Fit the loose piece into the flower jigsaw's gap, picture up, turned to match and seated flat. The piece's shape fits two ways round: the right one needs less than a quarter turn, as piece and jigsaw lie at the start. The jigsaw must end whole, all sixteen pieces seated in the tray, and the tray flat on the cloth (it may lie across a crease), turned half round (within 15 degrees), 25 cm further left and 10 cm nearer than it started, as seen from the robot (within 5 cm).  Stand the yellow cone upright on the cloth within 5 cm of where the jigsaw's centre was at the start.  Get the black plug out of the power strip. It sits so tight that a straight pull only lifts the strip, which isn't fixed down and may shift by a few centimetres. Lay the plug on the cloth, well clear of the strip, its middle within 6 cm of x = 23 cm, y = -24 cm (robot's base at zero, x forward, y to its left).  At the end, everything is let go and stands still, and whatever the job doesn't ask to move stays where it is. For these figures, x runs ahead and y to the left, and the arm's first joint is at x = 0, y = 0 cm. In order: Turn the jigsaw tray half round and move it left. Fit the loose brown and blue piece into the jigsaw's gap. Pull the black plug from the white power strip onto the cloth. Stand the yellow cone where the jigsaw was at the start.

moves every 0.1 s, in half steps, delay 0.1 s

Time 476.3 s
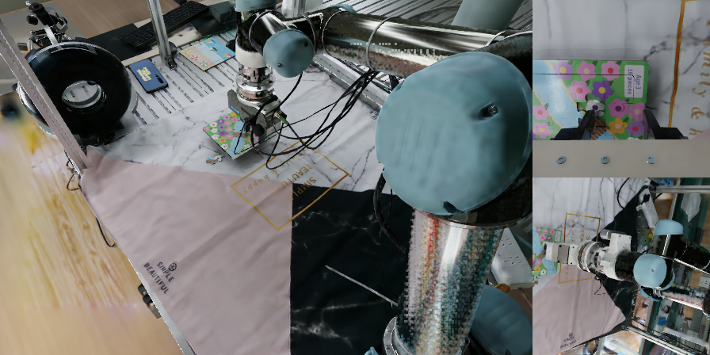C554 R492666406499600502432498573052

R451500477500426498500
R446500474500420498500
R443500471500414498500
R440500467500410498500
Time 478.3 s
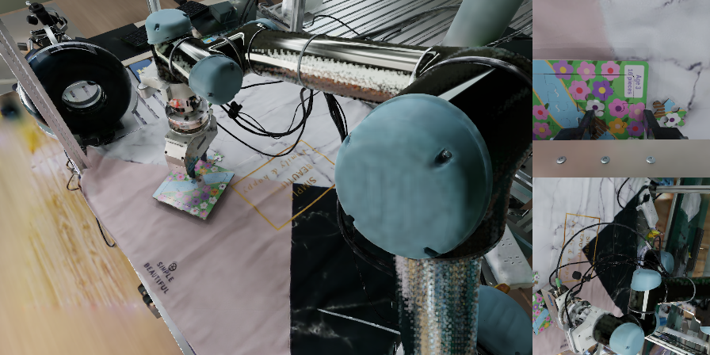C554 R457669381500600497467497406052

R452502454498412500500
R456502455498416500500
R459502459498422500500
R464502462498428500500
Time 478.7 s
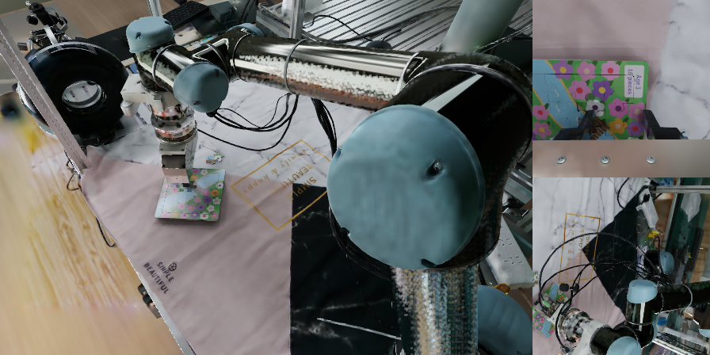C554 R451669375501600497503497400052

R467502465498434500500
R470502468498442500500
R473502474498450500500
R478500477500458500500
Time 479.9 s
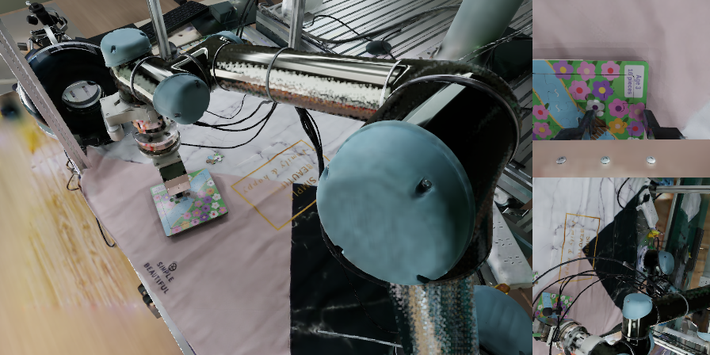C554 R445670369503600496544495410052

R500504500500500502490
R500510500
R500512500
R500514500
R500514500
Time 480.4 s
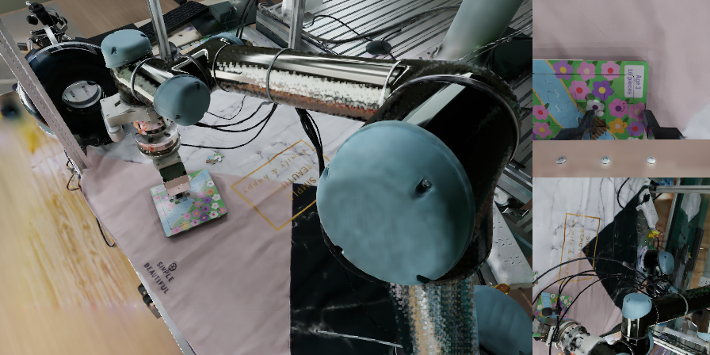C554 R445671369502600496544496410052

R500510502
R502508501
R502506500500500500514
R502504500500500500508
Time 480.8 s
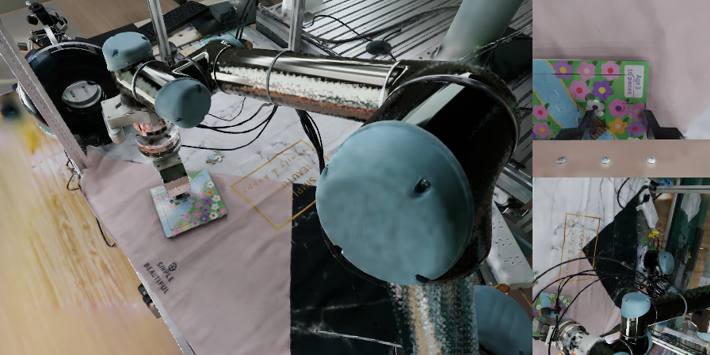C554 R445672369502600497544496410054

R502504500500500500505
hold
hold
hold
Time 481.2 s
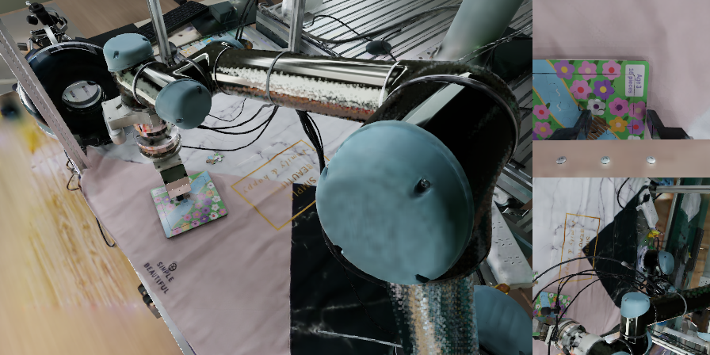C554 R445672369502600497544496410060

hold
R500476502
R500454500
R500454500
R498458500
R498472500
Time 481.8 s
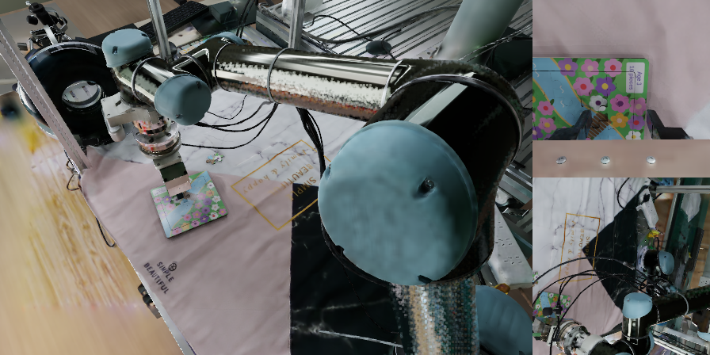C554 R445670369502600496544496410060

R498482500
R498490500
R498496500
hold
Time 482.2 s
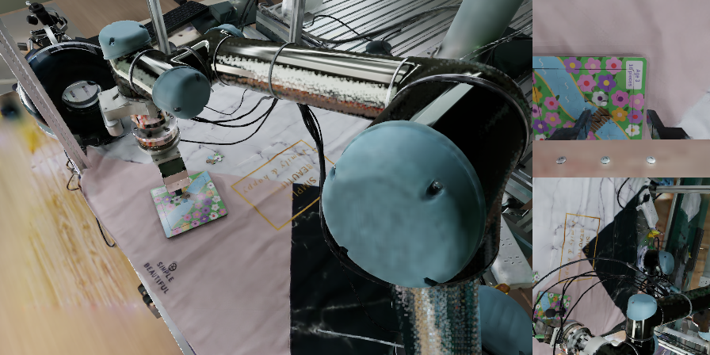C554 R445666369502600497544496410060

hold
hold
hold
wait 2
R502504500
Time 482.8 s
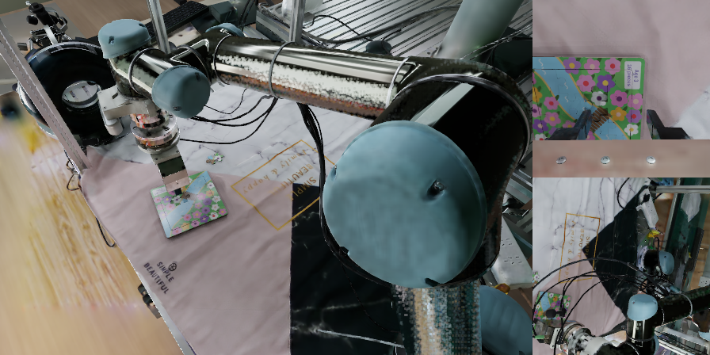C554 R445666369502600497544496410060

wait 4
R523504534
R573512603502494501500
R628520668507490504500
R646522682507488504500
R620514645507490504500
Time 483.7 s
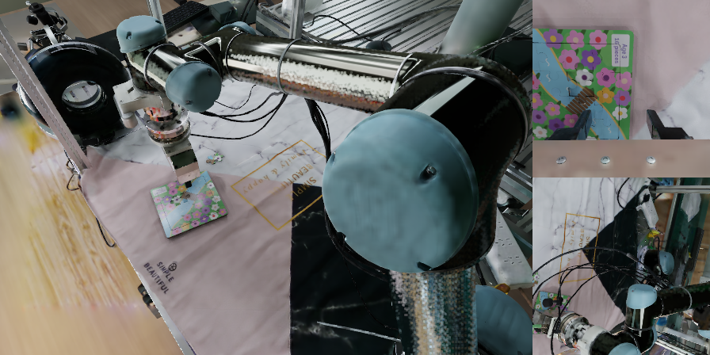C554 R454669382501600498546497411060

R582504597505494503500
R546500552
R523496527
R510494514
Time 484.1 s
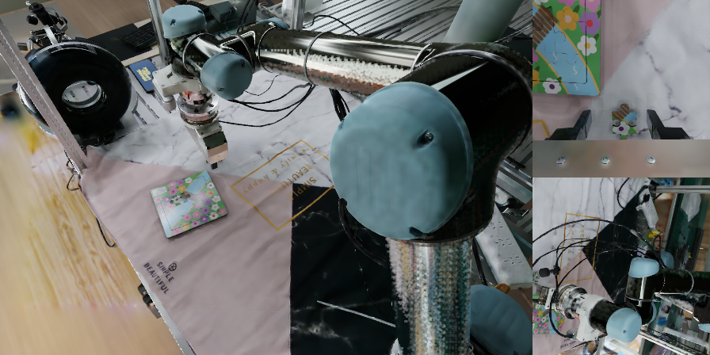C554 R464671393500600499548499413060

R504494507
R501494504
R500494502
R498496500
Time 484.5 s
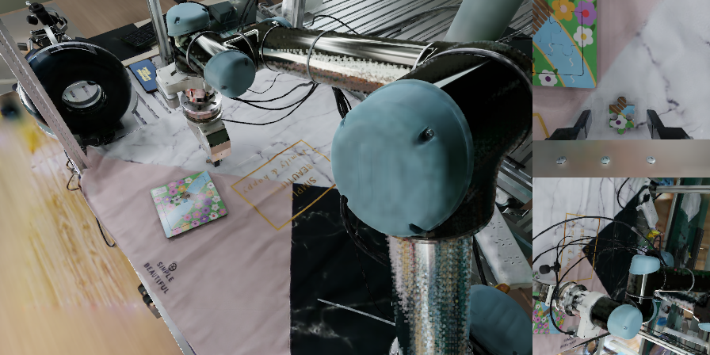C554 R465670394500600500549500413060

hold
hold
hold
R502504500500500500480
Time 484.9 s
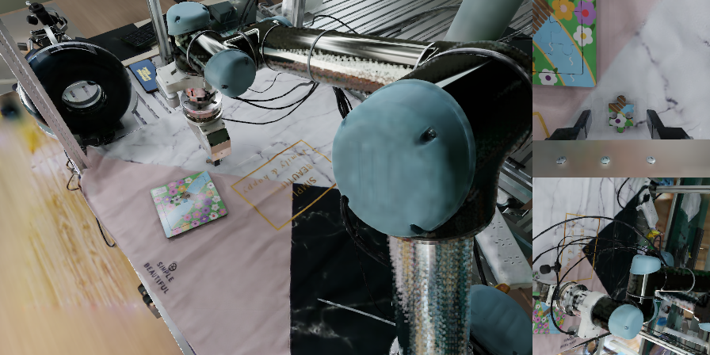C554 R465670394500600500549500413060

R504506501500500500480
R507508502500500500487
R509510504
R509510504
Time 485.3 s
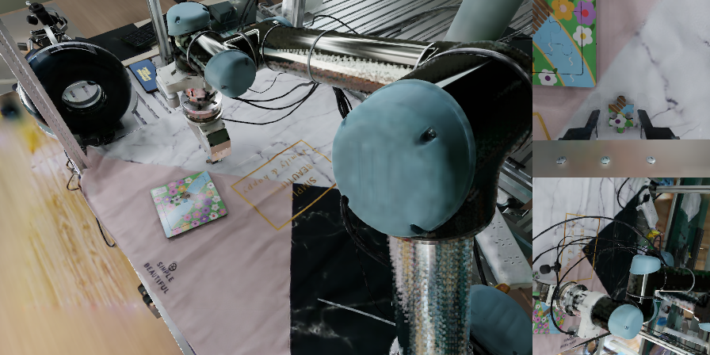C554 R465670394500600500548500413040

R509510504
R509508504
R509506504
R507504504
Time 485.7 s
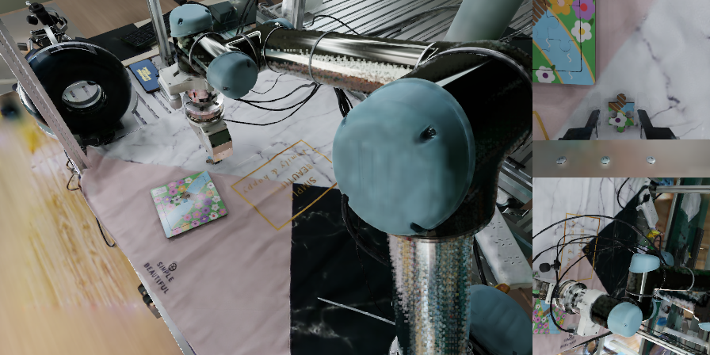C554 R466671394500600500548500413040

R507504502
R504506501
R502508501
R502510501
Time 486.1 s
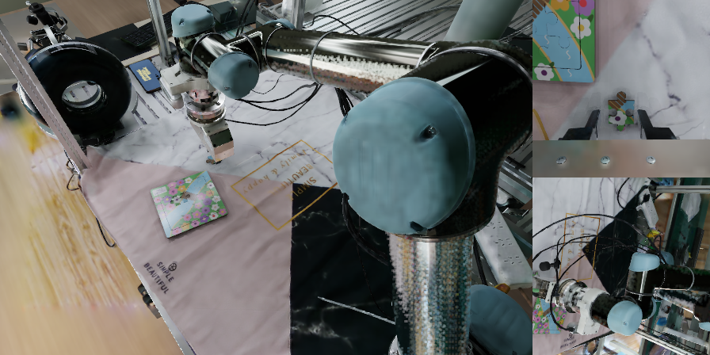C554 R466671395500600500548500413040

R502510500
R502512500
R502512500
R502514500
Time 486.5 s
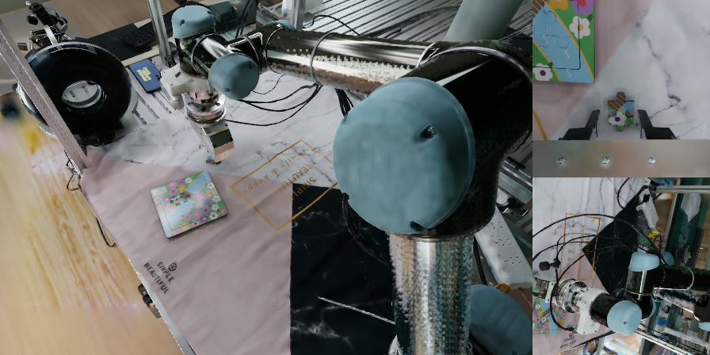C554 R466672395500600500548500413040

R502514500
R502516500
R502514500
R502512500
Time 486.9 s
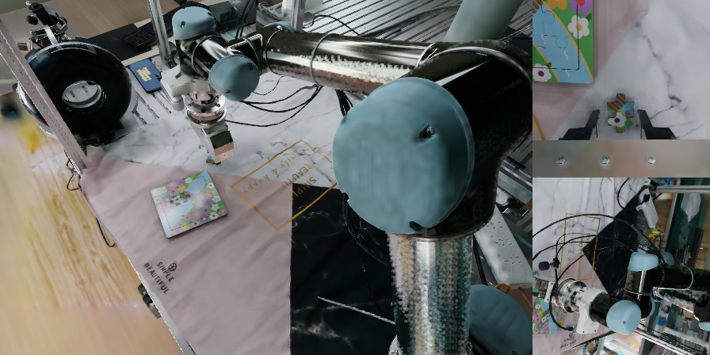C554 R466672395500600500548500413040

R504510499
R504510499
R504508499
R502506500
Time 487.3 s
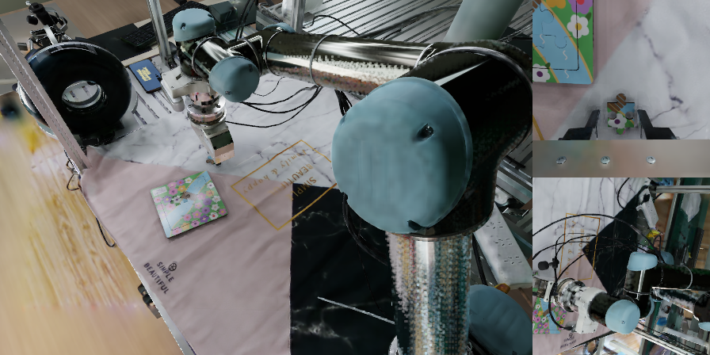C554 R467673395500600500548500413040

hold
R500502500500500500495
R500502500500500500495
R501500498500500500490
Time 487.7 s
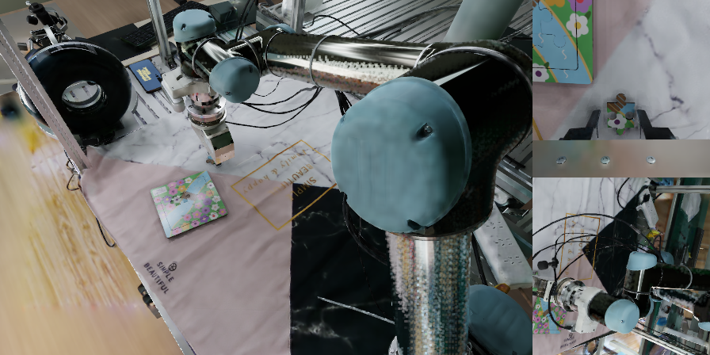C554 R467673395500600500549500413038

R503494497500500500490
R503488495500500500490
R503488495500500500490
R503488495500500500490
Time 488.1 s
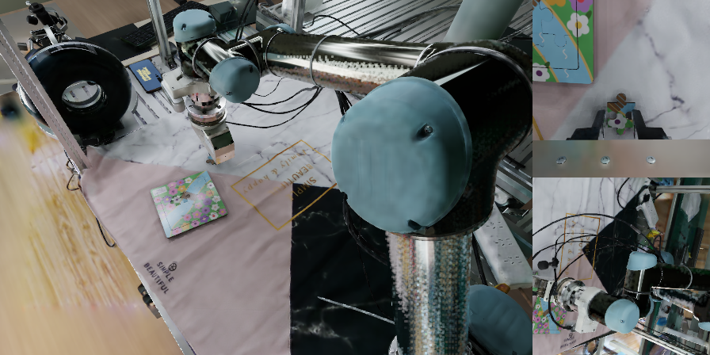C554 R467673395500600500549500413028

R501490498500500500490
R500490498500500500495
R500492498500500500495
R498468500502500500495
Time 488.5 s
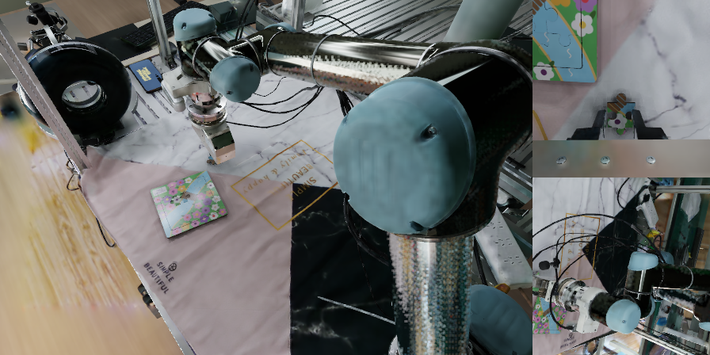C554 R467673394500600500549500413028

R498446500502500500505
R497448503
R498460500
R498476500
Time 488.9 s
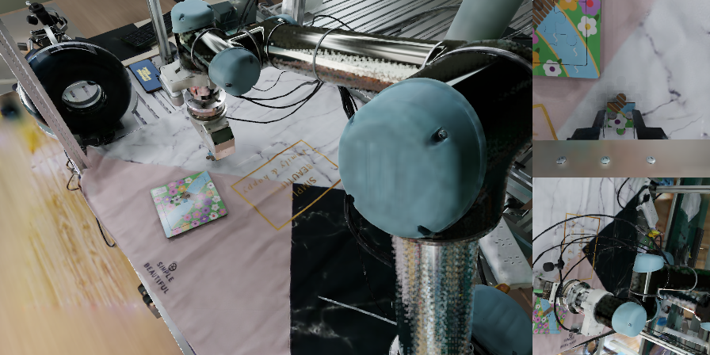C554 R467667394500600500549500413028

R498490500
R498496500
hold
hold
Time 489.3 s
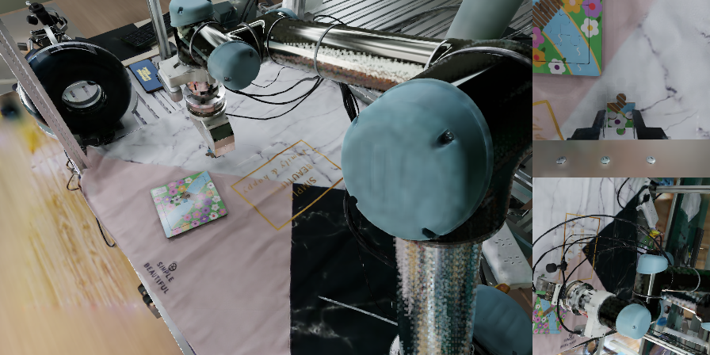C554 R467665394500600501549500413028

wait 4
R498502500500496500500
R498502499498490500500
R497502495498484500500
R494504493498476500500
R495504489498470500500
R492504485498464500500
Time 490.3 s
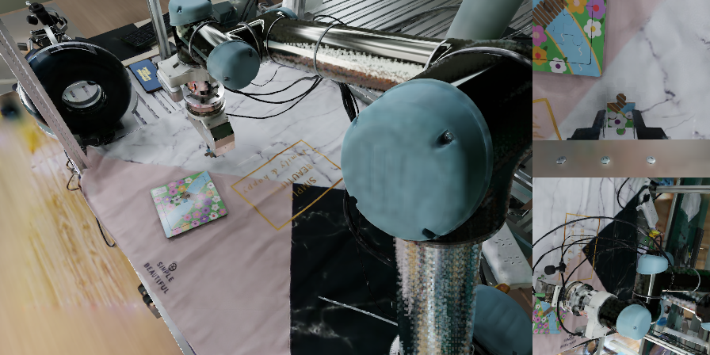C554 R466665394500600500555500416028

R491506482498458500500
R491506480498452500500
R488506478498446500500
R488504476498440500500
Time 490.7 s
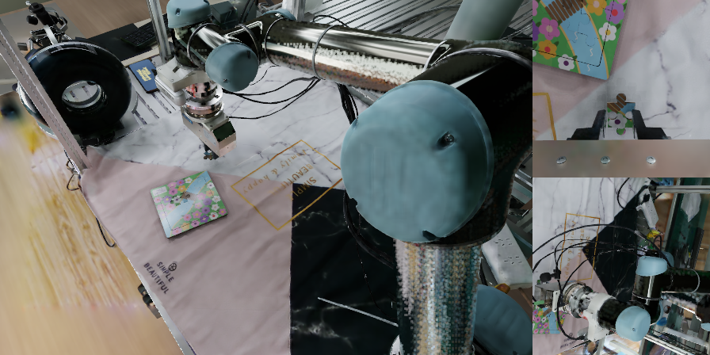C554 R465666392500600500569500428028

R487502474499434502500
R485502473499430502500
R485502471499424502500
R484502469500422502500
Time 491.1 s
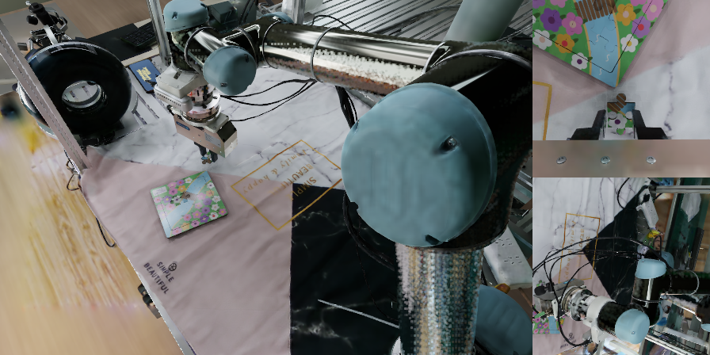C554 R463667389499600499586500450028

R484502469500418502500
R484502467501414504500
R482502467501412504500
R481502466499410504500
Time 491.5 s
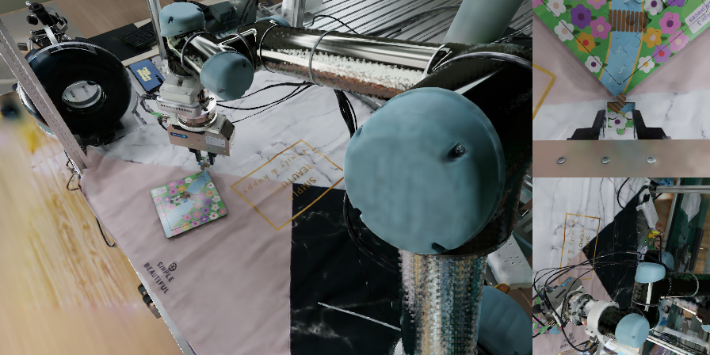C554 R461667386499600499598501482028

R481502466499408504500
R481502464501406504500
R481502464501404504500
R480502462501402504500
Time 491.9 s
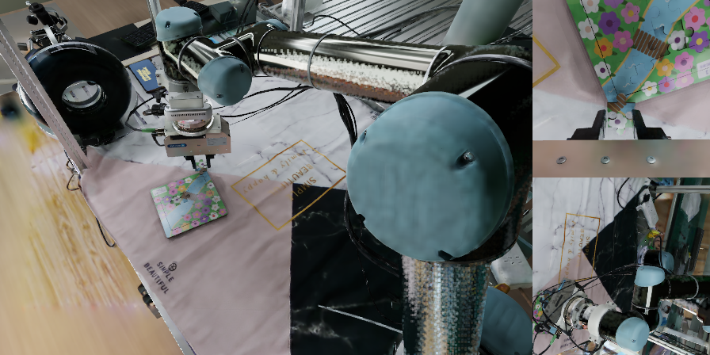C554 R459667382498600498598503521028

R480502462501402504500
R480502462501402506500
R480504462501404506500
R481504464501404506500
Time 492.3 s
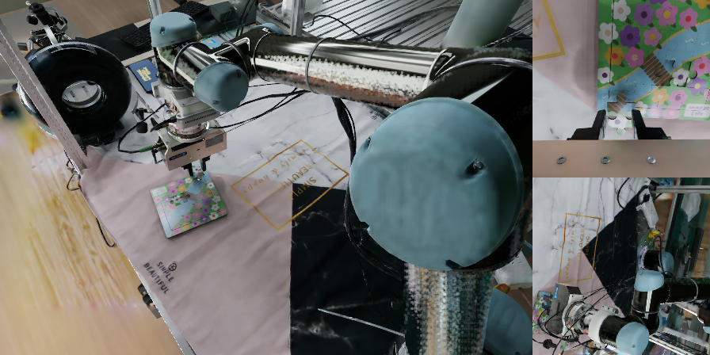C554 R457668378497600497584504554028

R481502464501406506500
R481502464501406506500
R481502464501408506500
R483502463503410505500
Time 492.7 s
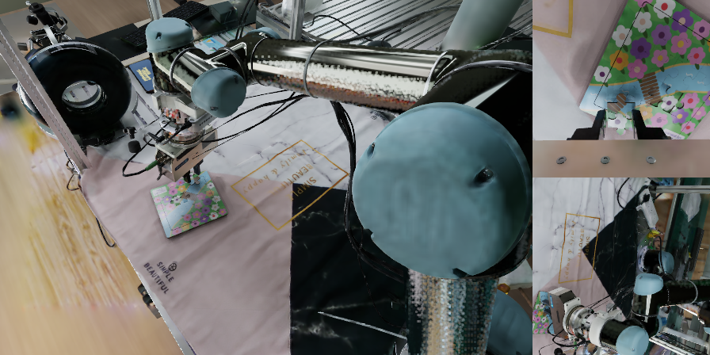C554 R454668374496600497556505583028

R483502463504412507500
R483502465504416507500
R486502467502420508500
R486502467501424506500
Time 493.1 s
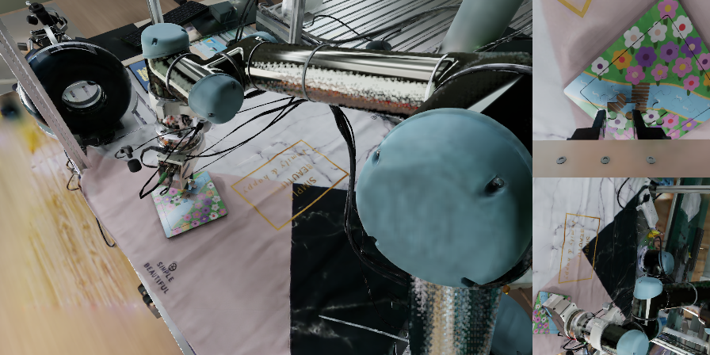C554 R452669369494600496518505598028

R486500468501428506500
R488500470503432505500
R489500472503436505500
R491500473503442505500
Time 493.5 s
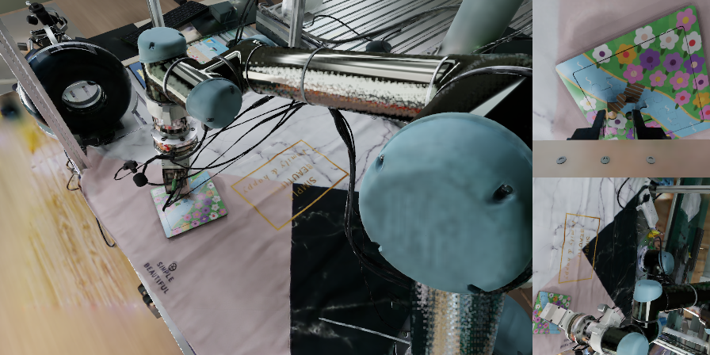C554 R450669365493600495488504599028

R490500478501448506500
R493500479501454504500
R493500481501460504500
R496500484501466504500
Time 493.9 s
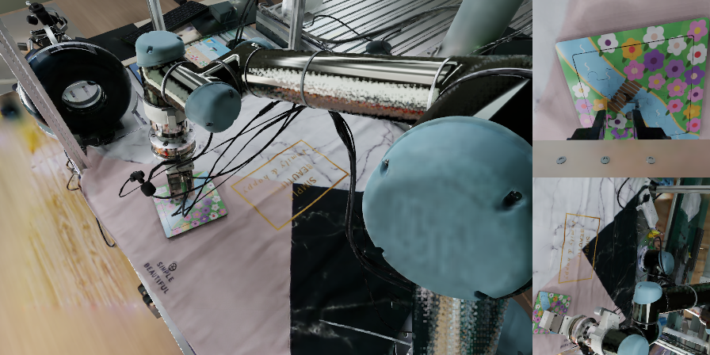C554 R449669363492600494469503595028

R497500486500474502500
R498500490500480502500
R498500492500488502500
R500500494500494500500
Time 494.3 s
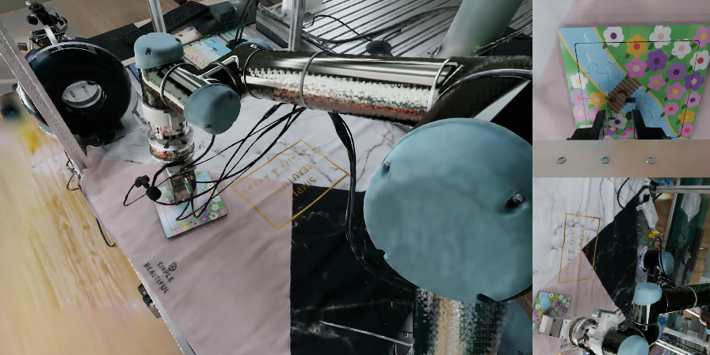C554 R448669362492599494457502590028

hold
hold
hold
hold
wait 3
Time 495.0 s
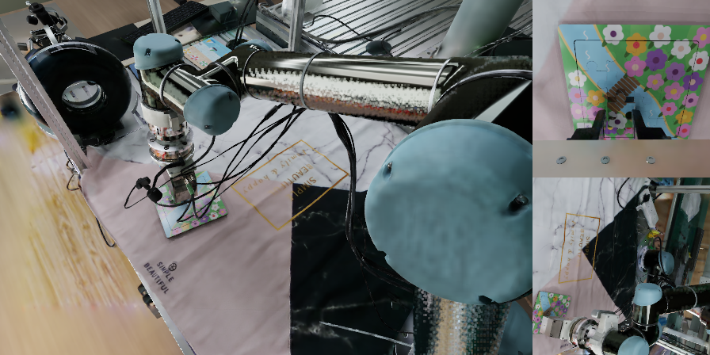C554 R448669361492599494456502590028

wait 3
R499502502501500498500
R499504502503500495500
R499506502504500493500
R499508502506500490500
R499510502506500490500
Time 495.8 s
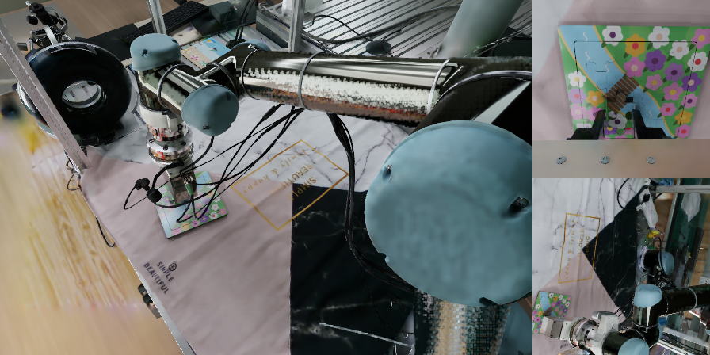C554 R449669361494600495456502590028

R499510502505498488500
R499510502505498488500
R499510502505500488500
R500510502504500493500
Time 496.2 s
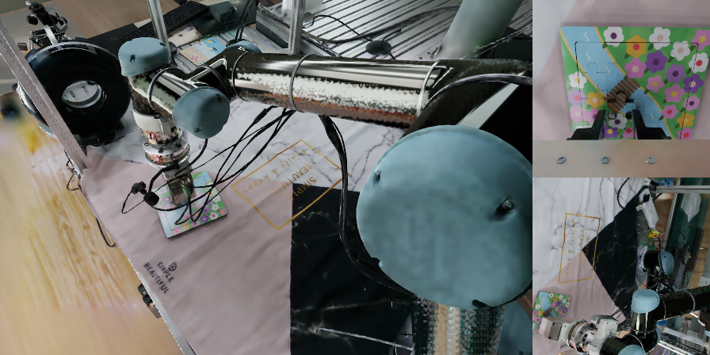C554 R449670361499600498456502590028

R500510500
R500510500
R498508500
R498506500
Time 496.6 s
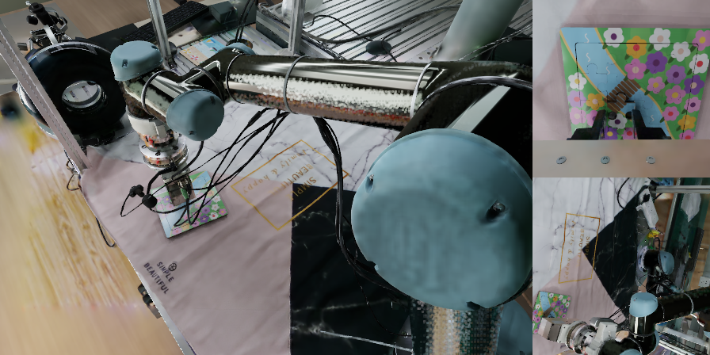C554 R449671361501600499456501590028

R500506500
R500506500
R500506500
R500504500
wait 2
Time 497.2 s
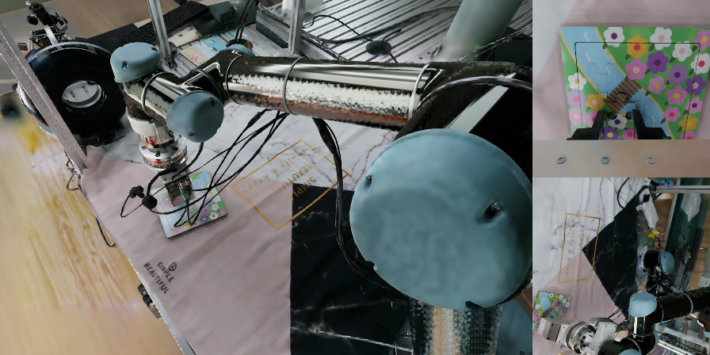C554 R448671361501600499456501590028

hold
R500500500500500500514
R500500500500500500510
R500500500500500500506
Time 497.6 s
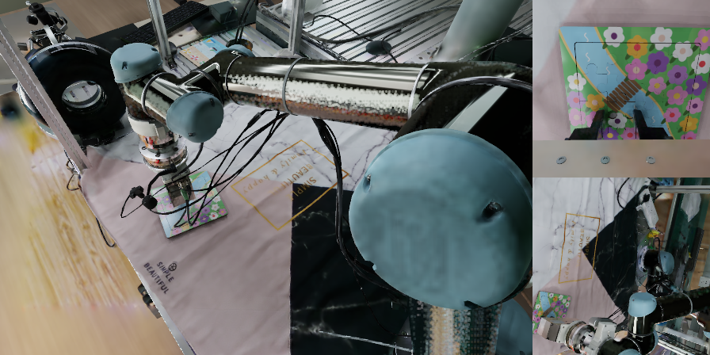C554 R448672361501600499456501590039

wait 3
R498494500
R498490500
R498490500
R498490500
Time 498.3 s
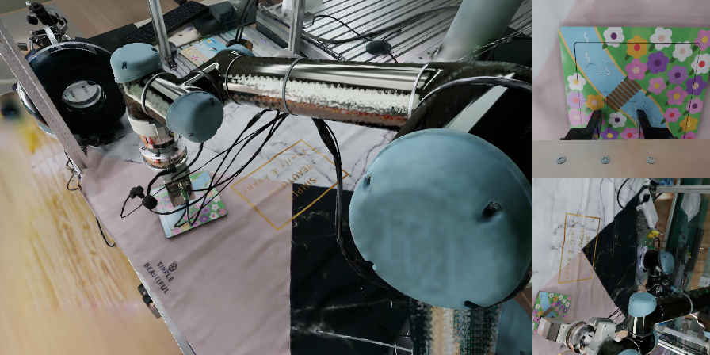C554 R449671361501600499456502590038

R498492500500500500470
R498494500500500500470
R500496500500500500480
hold
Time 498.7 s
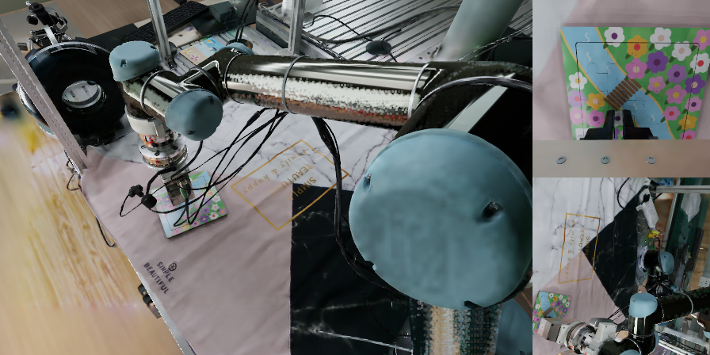C554 R448671361501600499456502590005

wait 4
R500504500
R500508500
R500512500
R500514500
R500512500
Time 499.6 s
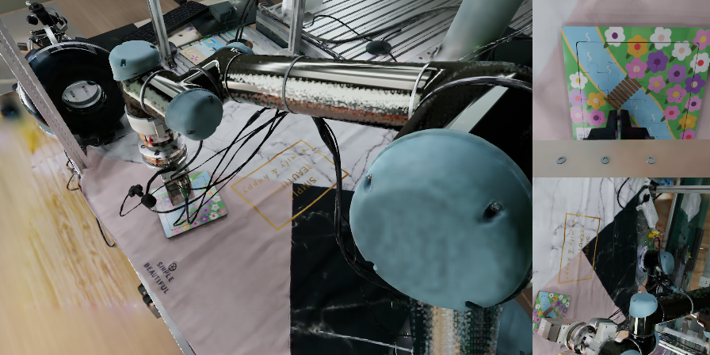C554 R448671362501600499456501590004

R500512498
R500510498
R501510498
R501500498
R502492500
R502488500
R502480500498500500540
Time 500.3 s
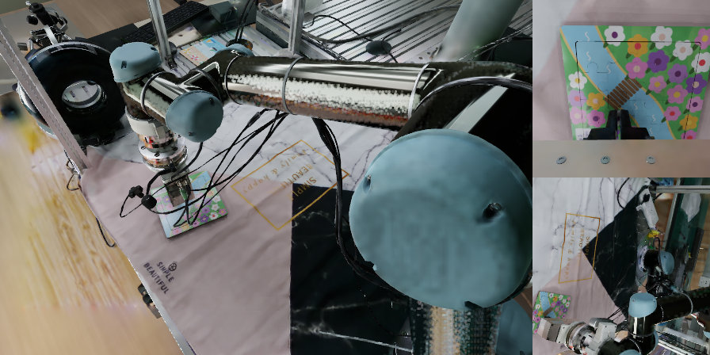C554 R448671361501600499456502590004

R500472500500500500540
R498468500500500500540
R499470502500500500525
R499478502500500500513
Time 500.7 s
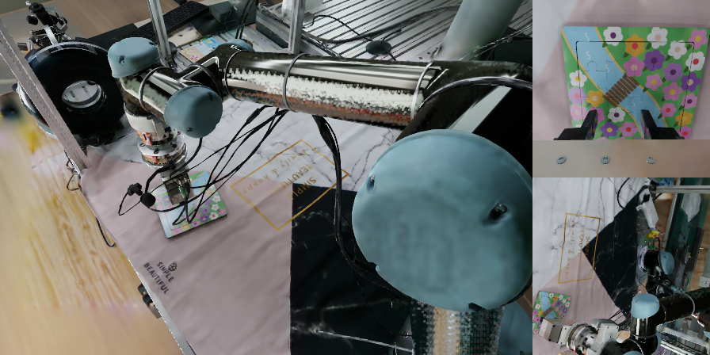C554 R448669361501600498456502590051

R500486502
R500490502
R500494502
R500496502
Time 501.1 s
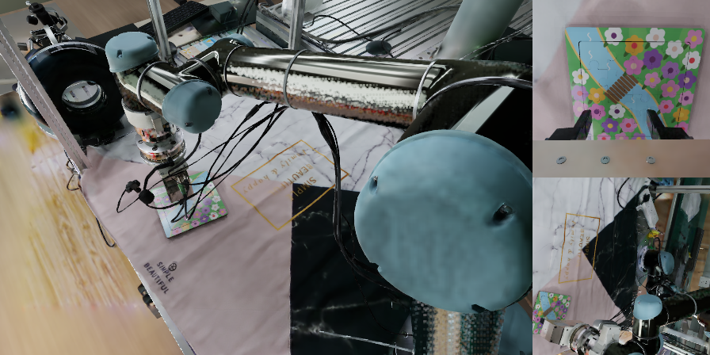C554 R448667361501600498456502590060

hold
hold
R506500507500502500500
R524496523500512500500
R551490547500526500500
